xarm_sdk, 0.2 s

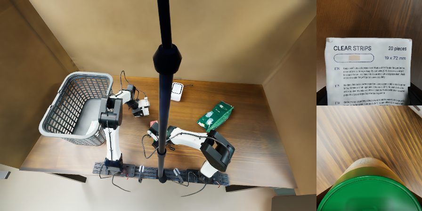R 168 19 49, 13 21 -97, 84 -54 0, 67. L 409 167 23, 9 -41 -91, -96 -26 2, 64. Camera -147 15 979, 54 3 -84, 8 -100 1
right.set_servo_cartesian([168.1, 18.6, 49.5, -179.7, -14.0, 57.4])
right.set_gripper_position(562)
left.set_servo_cartesian([409.3, 167.0, 23.2, 178.8, -24.6, -74.3])
left.set_gripper_position(533)

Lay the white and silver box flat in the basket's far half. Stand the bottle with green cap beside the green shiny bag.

right.set_servo_cartesian([180.0, 6.7, 83.2, -179.6, -16.7, 54.7])
right.set_gripper_position(536)
left.set_servo_cartesian([419.8, 168.9, 72.3, 181.8, -25.3, -74.5])
left.set_gripper_position(500)
